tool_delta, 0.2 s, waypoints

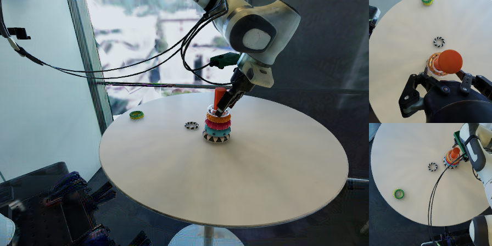R 133 283 634, -35 90 27, 61 -1 80, 88. Camera 394, -1 46 89, 100 2 0

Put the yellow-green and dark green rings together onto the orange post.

R499498493500500500500
